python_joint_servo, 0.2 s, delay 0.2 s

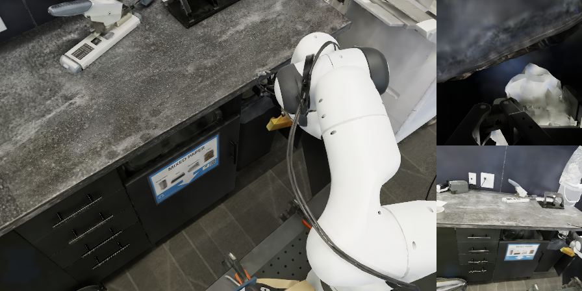R joints -27 73 -11 -88 148 115 -137, 662 -362 -140, 97 -5 -25, 15 91 39, 59. Camera 6 334 942, 42 -32 -85, -61 -79 0
arm.servo_j([-0.477, 1.276, -0.197, -1.533, 2.581, 2.013, -2.398])
arm.gripper.move(0.059)

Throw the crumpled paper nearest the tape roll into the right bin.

arm.servo_j([-0.497, 1.378, -0.138, -1.331, 2.655, 2.121, -2.469])
arm.gripper.move(0.022)
